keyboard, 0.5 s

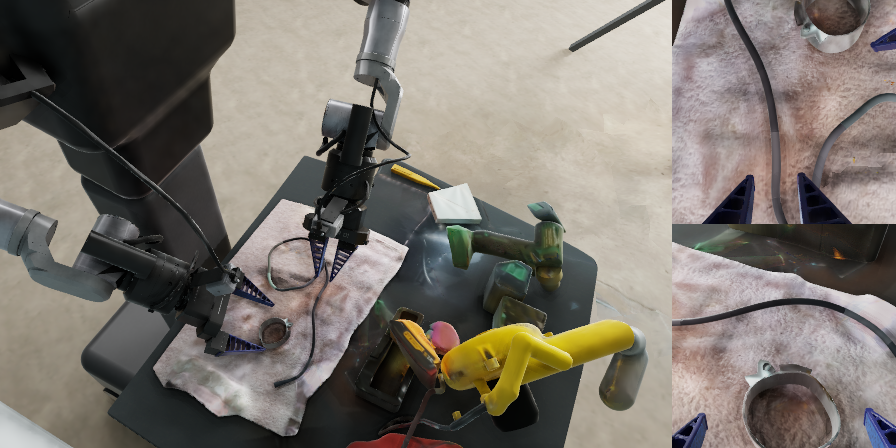R -126 765 374, 84 53 -8, -10 0 -100, 84. L -22 759 473, -24 74 -63, -93 0 36, 26. Camera 804, 0 79 62, 100 0 0

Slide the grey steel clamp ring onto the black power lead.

R> d6 f7 s1 x1 L> a1 f4 s4 x1
